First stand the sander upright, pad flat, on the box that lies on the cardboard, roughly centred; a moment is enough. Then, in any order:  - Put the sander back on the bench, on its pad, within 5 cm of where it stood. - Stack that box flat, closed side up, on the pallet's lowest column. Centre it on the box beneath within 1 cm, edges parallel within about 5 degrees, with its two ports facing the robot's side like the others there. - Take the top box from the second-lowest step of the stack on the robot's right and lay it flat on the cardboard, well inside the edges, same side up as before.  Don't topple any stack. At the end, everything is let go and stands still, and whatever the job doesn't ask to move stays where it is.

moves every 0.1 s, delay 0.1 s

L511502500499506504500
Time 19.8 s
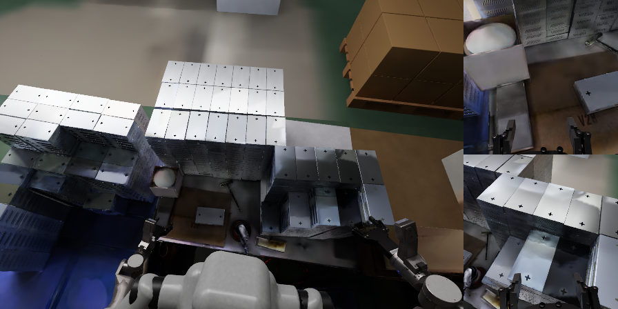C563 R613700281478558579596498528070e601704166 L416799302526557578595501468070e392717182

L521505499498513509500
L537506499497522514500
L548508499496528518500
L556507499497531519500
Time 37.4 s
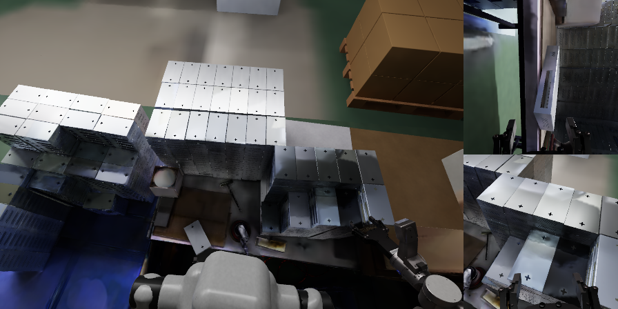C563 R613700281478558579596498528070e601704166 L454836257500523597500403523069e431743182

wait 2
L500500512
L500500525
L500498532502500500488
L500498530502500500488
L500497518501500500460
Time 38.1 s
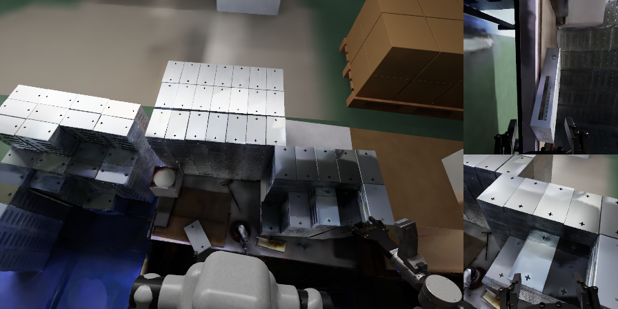C563 R613700281478558579596498528070e601704166 L454837265499523597499403523063e431744184

L500495507501500500460
L500494500501501500460
L500494499500501500468e490497499
L500496499500500500468e491498500
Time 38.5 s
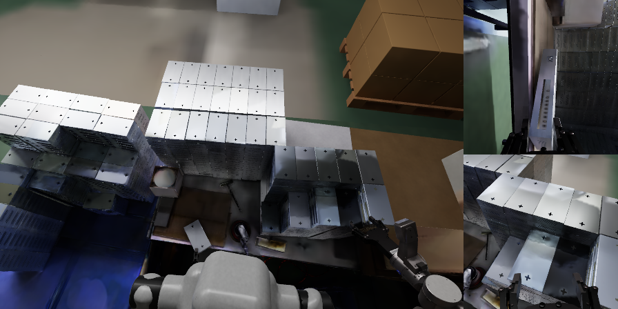C563 R613700281478558579596498528070e601704166 L454835269499522598499402522032e430745185

L501498499500501500469
hold
hold
hold
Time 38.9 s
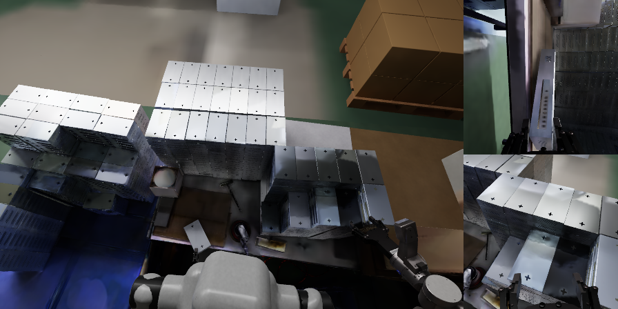C563 R613700281478558579596498528070e601704166 L454835268499522598500402522032e428744185

hold
L501486499
L501471499
L498457499
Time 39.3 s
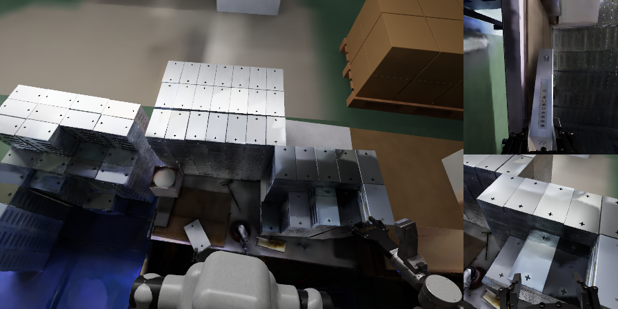C563 R613700281478558579596498528070e601704166 L454831269499522598500402522030e426742183

L496450499500500500472
L481450501501496500473
L467455503502492500473
L448468505503488501490
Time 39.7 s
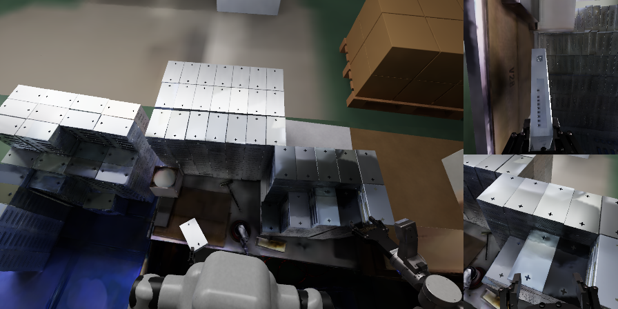C563 R613700281478558579596498528070e601704166 L451815269497523597499403523028e419732175

L439477507503486501490
L435483511503486501490
L435484514503487501490
L435487518503487502490e505499498
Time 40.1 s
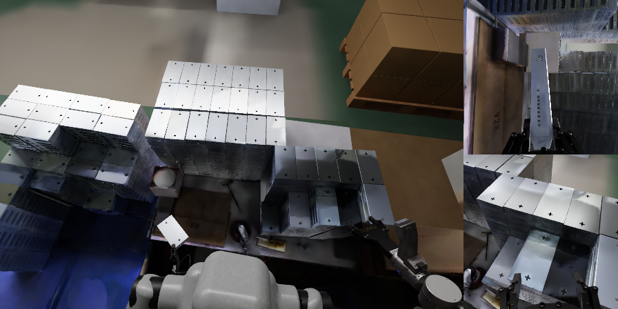C563 R613700281478558579596498528070e601704166 L425806273477520595495402520028e415725172

L436489522503486502490e508506501
L437491526503484502490
L439491531503484502490
L440492535503485502490
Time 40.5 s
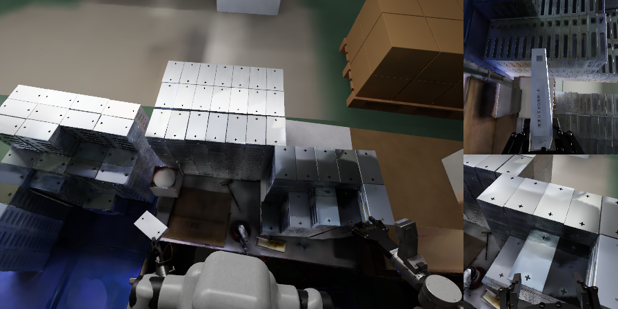C563 R613700281478558579596498528070e601704166 L400804282457519589493402517028e417728174

L441493536503485502490
L441494537503485502490e510534526
L441494537503485502490e512536531
L440494535504484502490
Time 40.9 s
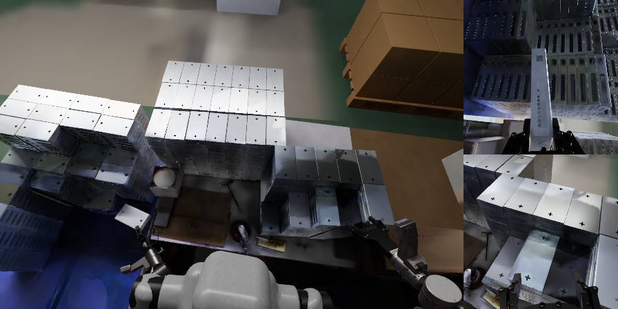C563 R613700281478558579596498528070e601704166 L377804296440517578491401514028e418739183

L440494535503485502490
L444495535503486502490
L447493533503487502490e501527549
L460495525502490501490e505520539
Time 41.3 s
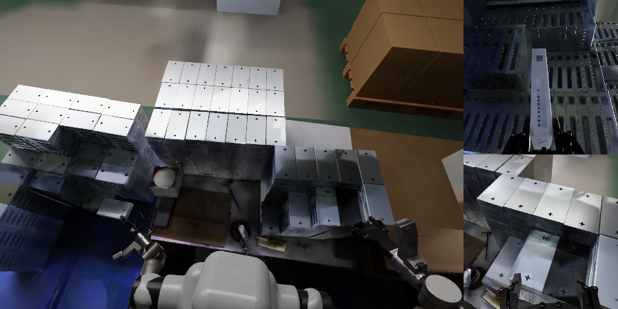C563 R613700281478558579596498528070e601704166 L355803309425514564490401510028e418751198

L471495517502492501490
L485497509501496501490
L494497505
L498497501
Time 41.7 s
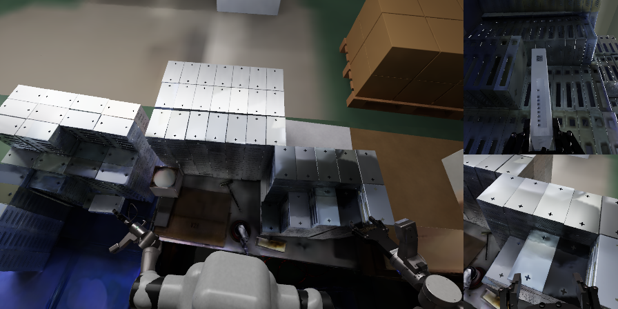C563 R613700281478558579596498528070e601704166 L346803315419513558489401508028e420756208

L498497501
L499496501
L499496501
L499497501
L499498500
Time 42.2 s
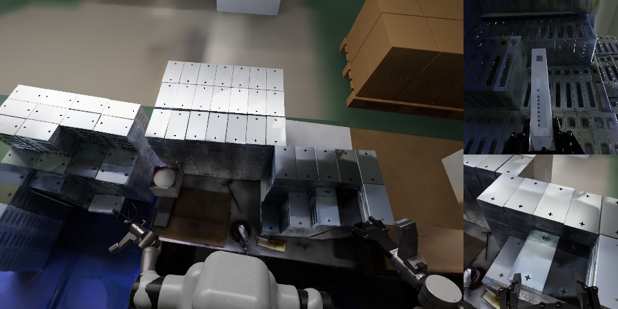C563 R613700281478558579596498528070e601704166 L346803315419513558490401508028e419756208

hold
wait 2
L489507507501499501490
L478514513
L473518515502498501490
